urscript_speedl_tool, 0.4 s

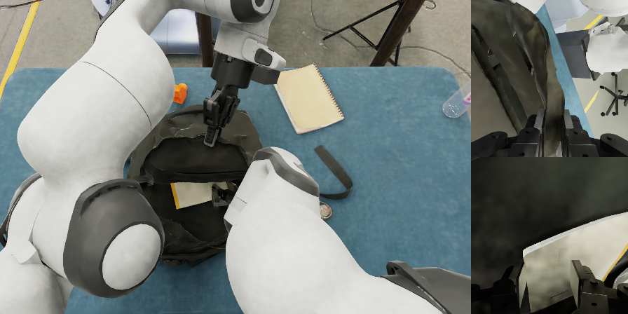R -29 817 261, -50 67 54, -86 -40 -31, 36. L -44 587 298, -30 65 -70, -35 -76 -55, 12. Camera 852, 0 92 39, 100 0 0

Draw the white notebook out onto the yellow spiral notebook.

speedl(in_tool([-0.004, 0.016, -0.003, -0.46, 0.14, 0.51]), a=5) # right
rq_move(146) # right
speedl(in_tool([0.000, 0.000, 0.000, 0.00, 0.00, 0.00]), a=5) # left
rq_move(255) # left
